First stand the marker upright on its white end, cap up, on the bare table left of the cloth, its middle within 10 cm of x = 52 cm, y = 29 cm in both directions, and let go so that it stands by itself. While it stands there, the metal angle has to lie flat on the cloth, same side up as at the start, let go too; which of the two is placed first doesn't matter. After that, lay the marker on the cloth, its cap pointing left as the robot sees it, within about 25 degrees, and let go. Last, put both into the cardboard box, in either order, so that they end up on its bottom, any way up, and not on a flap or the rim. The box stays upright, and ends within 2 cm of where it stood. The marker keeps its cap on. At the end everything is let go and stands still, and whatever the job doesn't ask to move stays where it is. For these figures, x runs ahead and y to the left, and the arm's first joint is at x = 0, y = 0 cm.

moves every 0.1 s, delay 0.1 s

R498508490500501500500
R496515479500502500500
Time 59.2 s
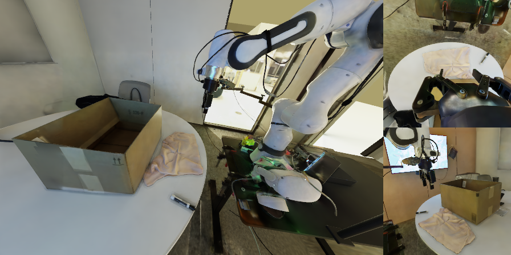C532 R530559389494600494498494400086e645456370

R494524468501504500495
R492530461501505501495
R492532459501505501500
R492532459500506501500
R492531460500506501500
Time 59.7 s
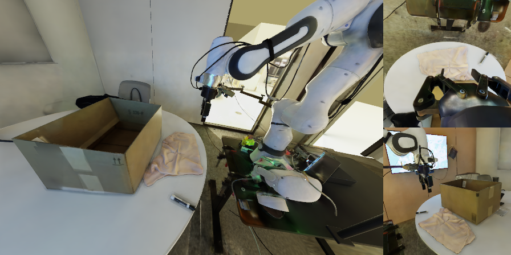C532 R528567378495600496495496400081e641455369

R492530461500506502500
R492530461500506502493
R492531460500506502493
R492530460500506501495
R492531460500506501500
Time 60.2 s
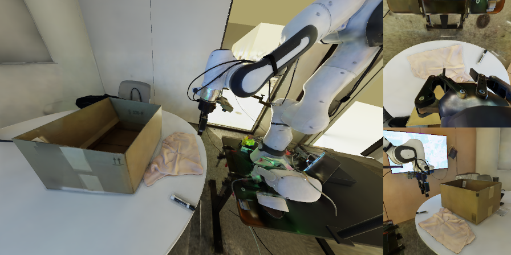C532 R525578364494600498489497401074e633455368

R491531460500506501500
R491531461500506501500
R491531462500506501493
R490531462501506501493
R488530463501505501495
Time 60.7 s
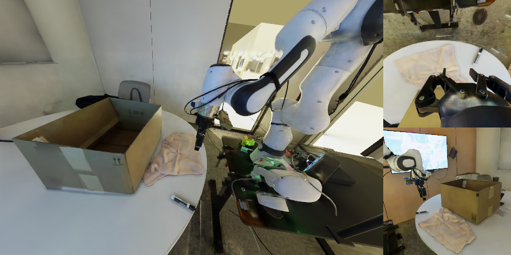C532 R524589349493600498483497402070e623456365

R487529462501505501500
R485530461501505501500
R485530461501505501500
R485531460501505500493
R485531459501505500493
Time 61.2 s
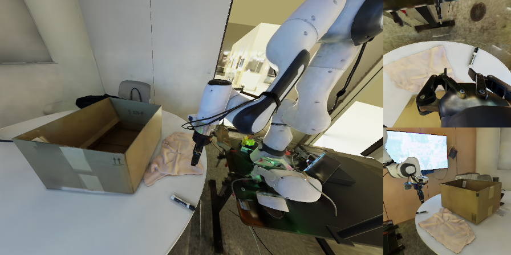C532 R521599335493600500477498403066e610459363

R485531460501505501495
R485531459501505501500
R485531460500506501500
R485530463500505501500
R486523474501504501500
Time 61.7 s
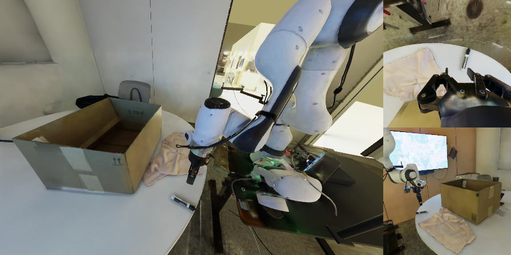C532 R519609321493600502473499404060e599464359

R487520479501504501494
R487517482501503501494
R488515484501503501495
R489513486501503501500
R490511488
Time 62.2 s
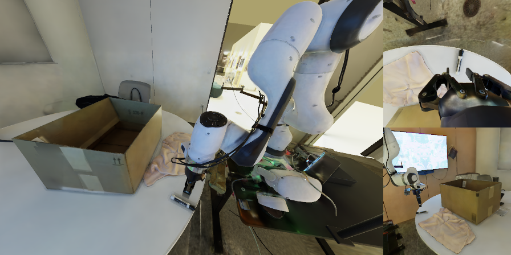C532 R517617311493600502468500405054e591470354

R491510490
R492508492
R493508493
R493507493501502502500
R493507494
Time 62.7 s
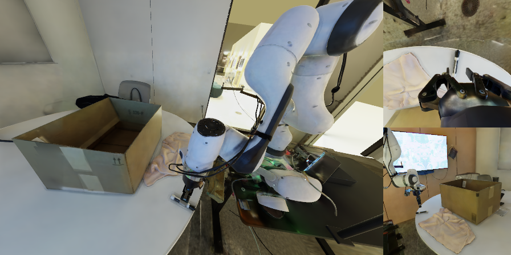C532 R516620307493600502467500406054e588472351

R493505496
R494504498
R494502500
R494501501
R495501501
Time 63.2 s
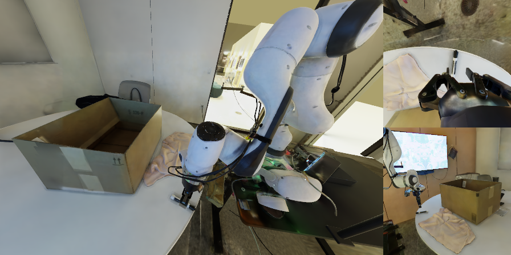C532 R516621306493600503466500406054e587473350

R495501500
R496501500
R497501500
hold
hold
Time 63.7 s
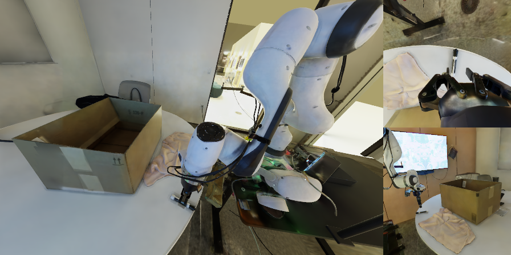C532 R514621306492600503466500406054e586474350

hold
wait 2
R505512499
R508522498500502500500
R509524498
R511527498
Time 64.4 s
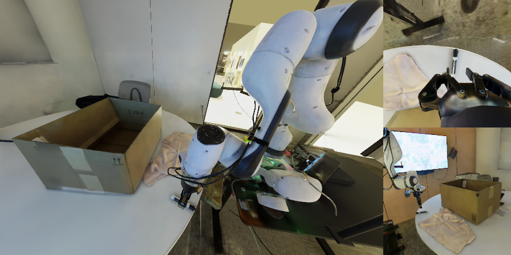C532 R515624306491600504465500406054e585475349

R509524499500502499500
R508520499
R506517500
R504513499500502500500
R503511500
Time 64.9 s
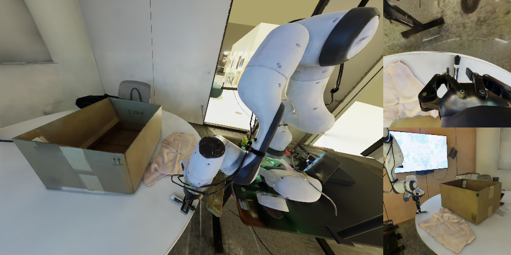C532 R518632305492600504463501407054e582479346

R501509500
R500509500
R500509500
R499509500
R500506499
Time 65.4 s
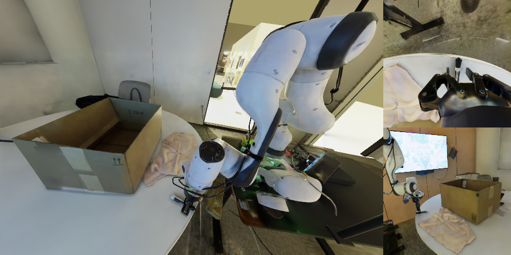C532 R519636305492600504462501408054e580481344

R499504499
hold
hold
R500500500500500500460
R500500501500500500460
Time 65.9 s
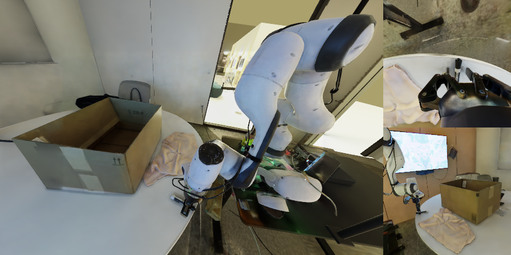C532 R519637305492600504462501408054e580482343

R500500501500500500460
R500500501500500500460
R501500500500500500468
R501500500500500500477
R501500500500500500484
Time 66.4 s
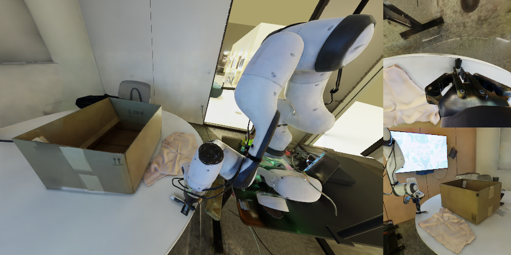C532 R518637305492600504462501408016e580482343

R501500500500500500484
R501500500500500500484
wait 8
R500487501500499499490
R500475501501498498490
R498469502505493494490
R498465504509487489490
R496467504512483486490
R495472503513482484490
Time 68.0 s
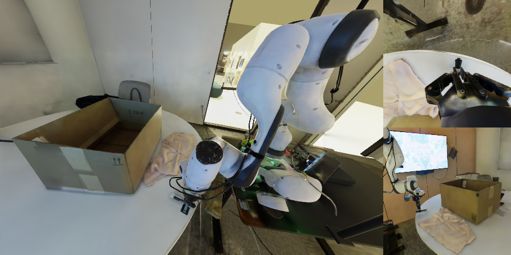C532 R518632306496599510468508405016e581480344

R495478502512481483490
R496483500512481481490
R496488499512481481490
R495491498512482480490
R494493497512481480490
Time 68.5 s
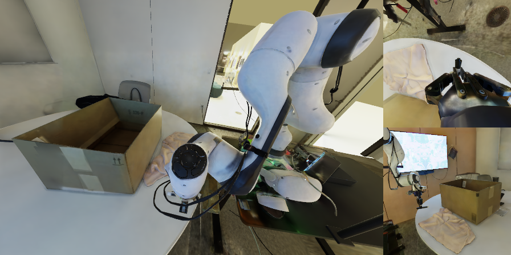C532 R516624309508596528493529405016e581481343

R493494496512481481490
R492493496513480481490
R492493497513480481490
R492492497513480481490
R491491497513481481490
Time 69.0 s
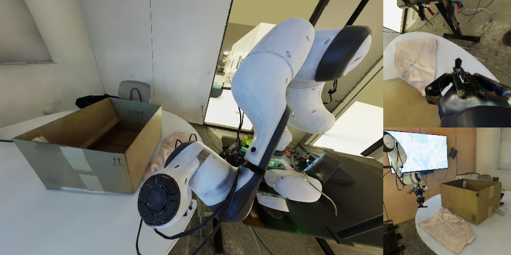C532 R514622310518586547521544413016e576490337

R491491498513481481490
R491490498513481481490
R491490499513481480490
R491490499513482480490
R491490499514482480490
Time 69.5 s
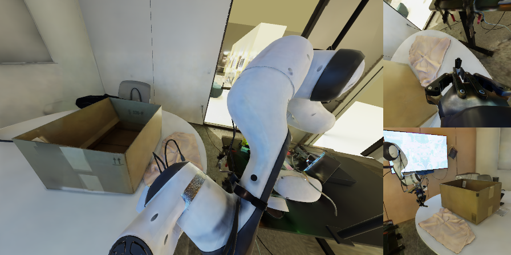C532 R512619311519574564547551428016e573499331

R490490500514482481490
R491490500514482481490
R491489500514482481490
R492489500514482480490
R492488500514483480490
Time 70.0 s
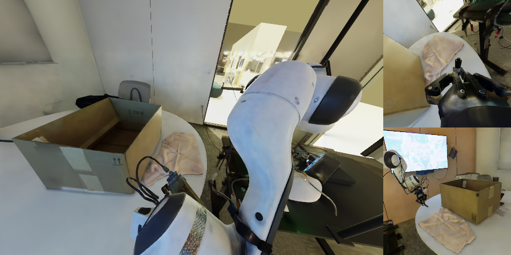C532 R509616312514557581571551451016e572511323

R492488501514483480490
R492488501514484481490
R493488502514484481490
R494487502514484481490
R494487502515484480490
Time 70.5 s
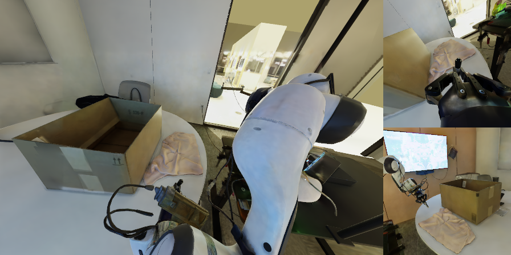C532 R505614313503540592588542479016e574519317

R495486503515484480490
R495486503515484480490
R496486505515484481490
R498487506516484481490
R499487508516484481490
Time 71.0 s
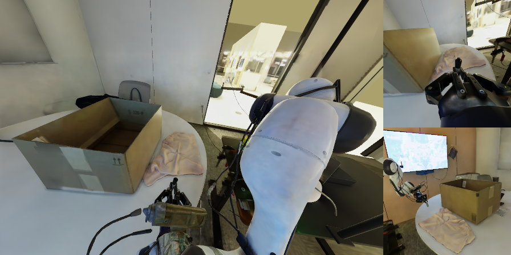C532 R501611313487524596596526507016e577522313

R499492508516484481490
R499497508515485481490
R500505507510489485490
R502511506505494489490
R502508505502498493490
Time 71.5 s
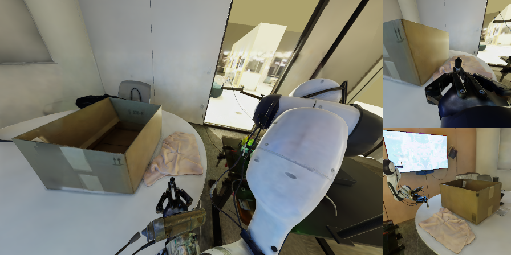C532 R499611314470510595595505530016e579522310

R502508504501500494490
R501509503501500495490
R501508502501501495490
R501508502501501496490
R501509501501501496490
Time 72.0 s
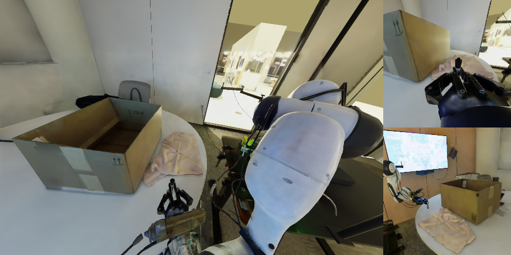C532 R500614315468509594595503532016e579524310

R500509500500501496490
R500510499500501497490
R500510499500501497490
R499511499500501497490
R499508499500502497490
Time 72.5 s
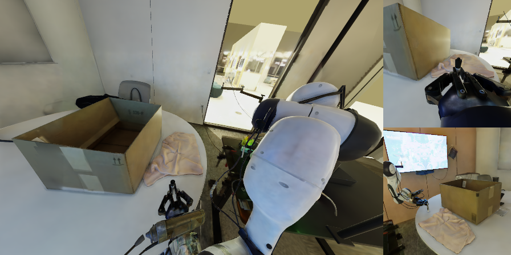C532 R500618315468509594595502532016e579525310

R499506499500502498490
R500504499500502497490
R501504500500502497490
R501504500500502497490
R501504500500502497490
R502504500500502497490
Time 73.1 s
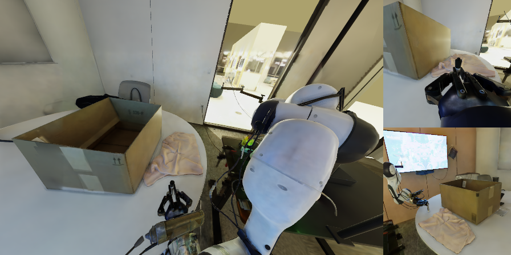C532 R499618315467509594594502533016e579527310

R502504500500502497490
R503504500
R503504501
R504504501
R504504501
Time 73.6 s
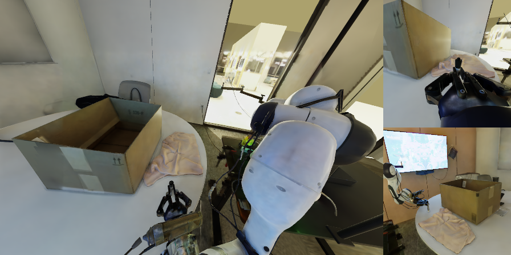C532 R499618315468508594595500532016e579528310

R504504501
R504504501
R503504501
R503504501
R503504501499500500540
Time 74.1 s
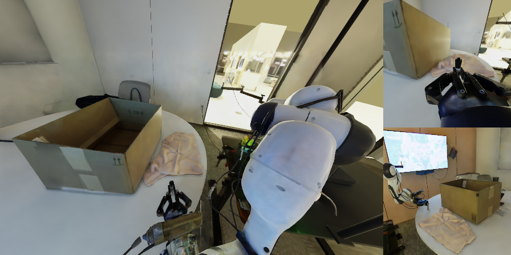C532 R499618315469509595595500531016e579528310

R503504501499500500540
R503504501499500500540
R499498500500499501532
R496493499500499502523
R496491498499499502514
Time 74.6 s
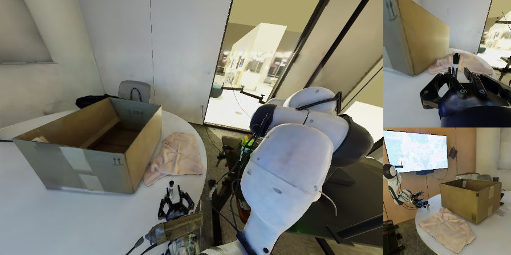C532 R501621316470510595595498531048e579529309

R496491499500499502505
R497492500
R498494500
R498495501
R500497502
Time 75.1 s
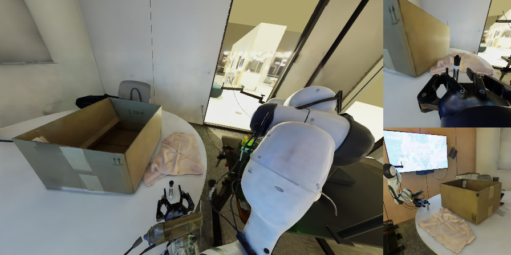C532 R500620315470510595595500531058e579529310

R501498502
R502499502
R502499502
R506491491
R509484479500501500500
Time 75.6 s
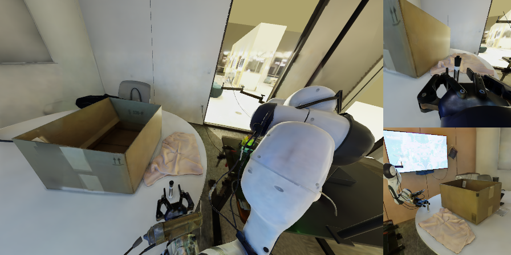C532 R500620315469510595595500531058e579528310

R519470473498508501500
R527459470496514503500
R532457475494521504500
R533459481492524504500
R533468487491526504500
